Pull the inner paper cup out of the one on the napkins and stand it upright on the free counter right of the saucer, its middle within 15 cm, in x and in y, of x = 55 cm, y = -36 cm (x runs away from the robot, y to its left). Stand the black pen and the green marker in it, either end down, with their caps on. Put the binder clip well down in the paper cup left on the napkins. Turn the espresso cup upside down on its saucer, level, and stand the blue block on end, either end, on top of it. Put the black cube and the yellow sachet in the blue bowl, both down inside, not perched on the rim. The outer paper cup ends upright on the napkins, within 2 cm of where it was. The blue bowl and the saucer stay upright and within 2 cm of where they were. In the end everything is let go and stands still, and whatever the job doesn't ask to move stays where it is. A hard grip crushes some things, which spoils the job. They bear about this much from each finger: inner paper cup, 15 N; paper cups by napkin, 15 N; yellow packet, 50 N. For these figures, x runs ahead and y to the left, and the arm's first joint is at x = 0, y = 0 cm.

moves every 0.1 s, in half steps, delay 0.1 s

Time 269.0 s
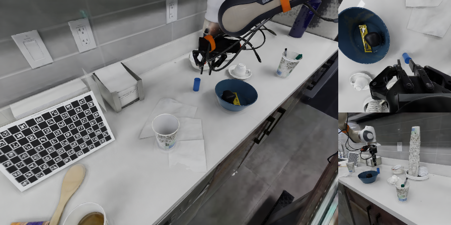C547 R541609412498600502400497506031e631503340

R478516525495504495500
R482516524496504495500
R483516521496504493500
R483516521496504493500
R483516519496504493500
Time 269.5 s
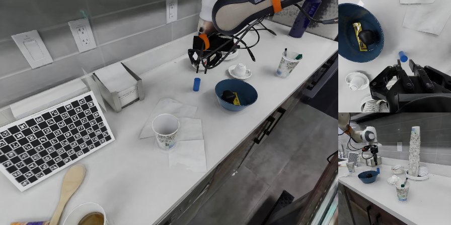C547 R537609414497600502400497507031e629506342

R488516518496502493500
R496518516496502493500
R502518514494502493500
R504516513494502493500
R505516511496502493500
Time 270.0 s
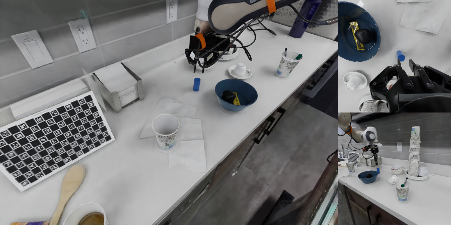C547 R535610415497600502400497507031e627508343

R505516509496502495500
R503514510
R500510508
R499504504
hold
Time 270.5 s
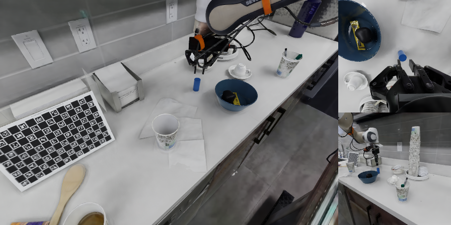C547 R535612416500600500400500508031e626510345

R498496499
R499496498
R502496499
R504498499
R504498499
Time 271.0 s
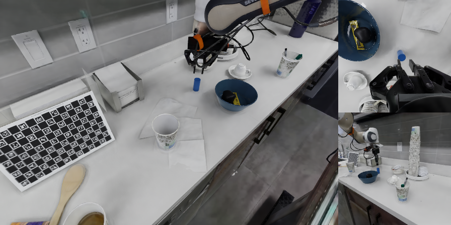C547 R535612417500600500400500508031e625511345

R504498499
R504498499
R504498499
R504498499
R503498497
R503498497
R503498497
R503498497
R503500497
R503500497
R503502497
R503502497
hold
R502514499500500500514
R500528500500500500514
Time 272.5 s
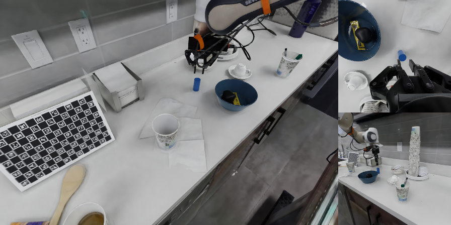C547 R535612416500600500400500508032e626511345

R501544502500500500512
R495550504
R490548507
R484546509
R482542509
